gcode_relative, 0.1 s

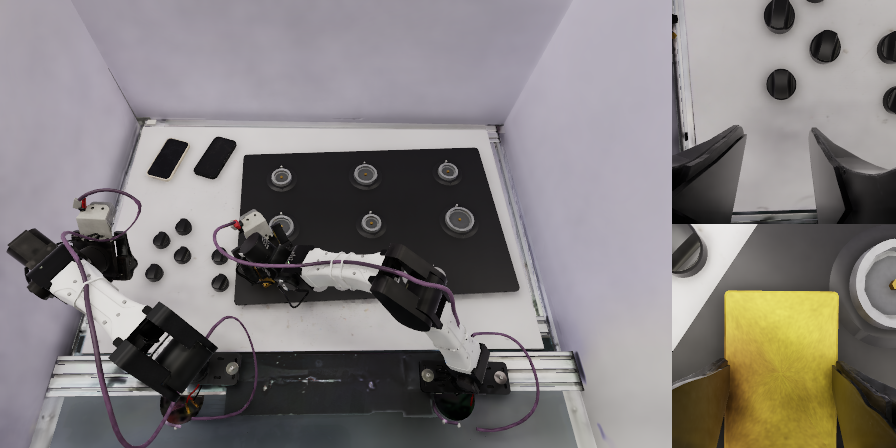R 264 175 53, 60 44 -67, 62 -78 4, 69. L 192 462 172, 71 -1 -71, 1 -100 2, 46. Camera -166 5 992, 50 -1 -87, 3 -100 2

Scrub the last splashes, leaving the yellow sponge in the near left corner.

T1 G91 G1 X-13.7 Y-1.2 Z-1.1 A-0.2 B0.3 C0.2 S28.2
T2 G91 G1 X0.0 Y0.0 Z0.0 A0.0 B0.0 C0.0 S46.3
